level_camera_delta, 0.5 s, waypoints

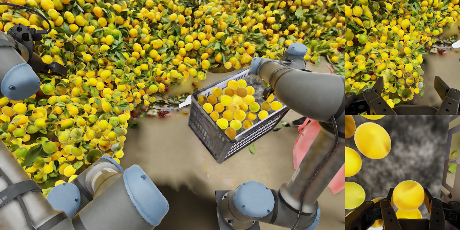R 547 851 721, 0 100 -1, 84 1 54, 53. L -415 523 523, 1 88 47, 100 -2 2, 88. Camera 1125, 2 82 57, 100 -2 0

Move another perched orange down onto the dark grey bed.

R499468499500500500515
